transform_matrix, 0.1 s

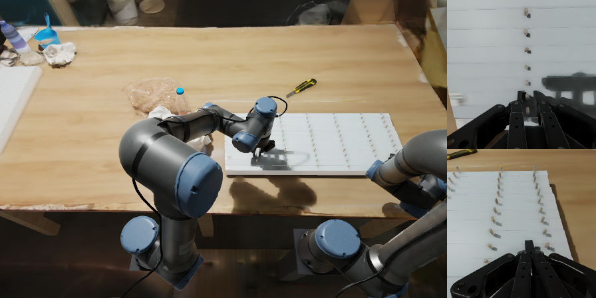R 377 -666 58, 71 1 -71, 1 -100 0, 0. L 382 -90 62, 1 0 -100, 1 -100 0, 19. Camera -191 29 1043, 52 2 -86, 2 -100 -1
right matrix: 0.709 0.010 0.706 0.377 0.006 -1.000 0.009 -0.666 0.706 -0.002 -0.709 0.058; gripper: 0.000
left matrix: 1.000 0.010 0.009 0.382 0.010 -1.000 0.003 -0.090 0.009 -0.003 -1.000 0.062; gripper: 0.019

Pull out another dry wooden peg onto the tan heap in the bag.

right matrix: 0.707 0.011 0.707 0.379 0.007 -1.000 0.008 -0.667 0.707 -0.001 -0.708 0.058
left matrix: 1.000 0.009 0.004 0.383 0.009 -1.000 0.004 -0.089 0.004 -0.004 -1.000 0.059; gripper: 0.020
